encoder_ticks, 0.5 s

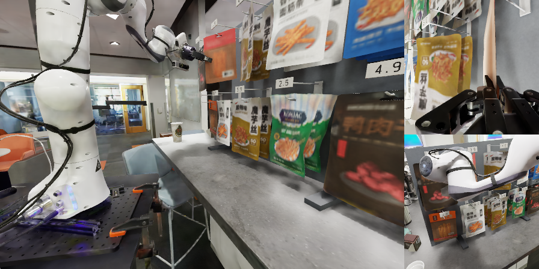R joints 27 6 36 -96 -69 87 103, 493 372 512, 75 -53 -41, 58 82 0, 7. Camera 316 -531 291, 13 97 -19, 99 -14 -3
2354,2122,2460,955,1261,3033,3222,7

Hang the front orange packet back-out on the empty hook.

2354,2118,2458,949,1263,3035,3223,51
